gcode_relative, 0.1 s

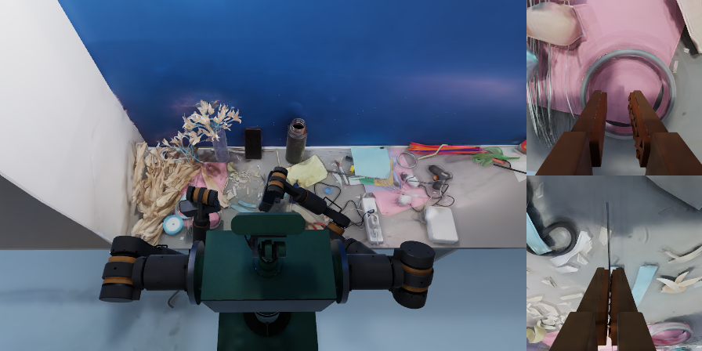R 364 9 65, 5 21 -98, -97 25 0, 1. L 316 255 59, 16 0 -99, 18 -98 2, 12. Camera -186 5 1266, 49 1 -87, 0 -100 -1

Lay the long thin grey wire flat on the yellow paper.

T1 G91 G1 X0.0 Y0.0 Z0.0 A0.0 B0.0 C0.0 S0.0
T2 G91 G1 X-8.3 Y5.8 Z-2.1 A0.8 B0.7 C-1.5 S12.0
